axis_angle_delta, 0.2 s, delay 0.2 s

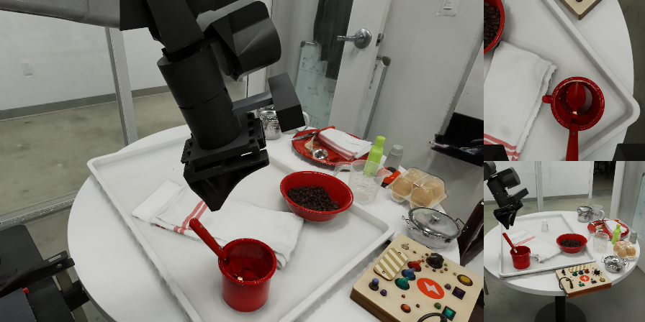R 301 -110 197, 33 -18 -93, -69 -72 -10, 29. Camera 83 -366 449, 63 59 -50, 70 -71 4

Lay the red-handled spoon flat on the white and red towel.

position: -2.6 1.6 -0.8; rotation: 0.35 0.88 -0.33 13.8; gripper: 2.9
